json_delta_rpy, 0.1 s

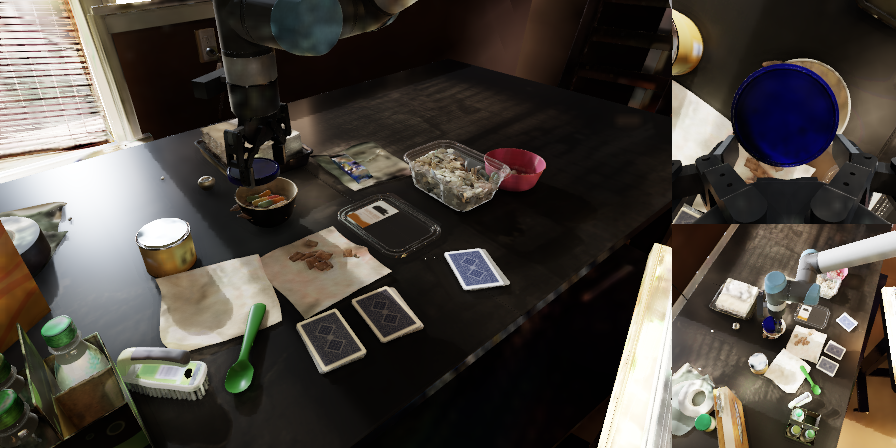R 687 52 121, 0 0 -100, 16 -99 0, 81. Camera 190 499 473, 50 -64 -58, -80 -60 -3

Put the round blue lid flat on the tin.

{"arm": {"position": {"x": 6.8, "y": 22.9, "z": 0.2}, "rotation": {"roll": 0.0, "pitch": 0.0, "yaw": -3.2}, "grip": 0.80}}
